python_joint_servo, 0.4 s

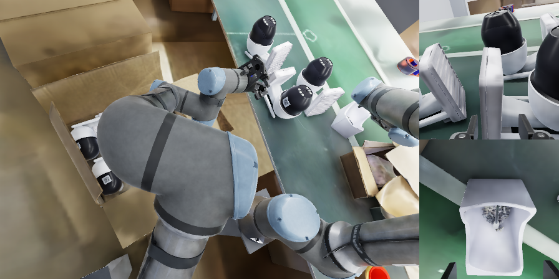R joints -149 -100 -118 -26 89 182, 176 -852 140, 20 -38 -90, 88 47 0, 87. L joints -130 -142 -84 14 49 32, 440 -493 118, 7 -91 -40, -99 -1 -15, 45. Camera 123 54 727, 25 -36 -90, -41 -88 24
right.servo_j([-2.609, -1.741, -2.066, -0.456, 1.549, 3.171])
right.gripper.move(0.087)
left.servo_j([-2.260, -2.480, -1.472, 0.241, 0.850, 0.552])
left.gripper.move(0.045)

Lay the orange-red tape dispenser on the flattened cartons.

right.servo_j([-2.606, -1.735, -2.062, -0.463, 1.547, 3.171])
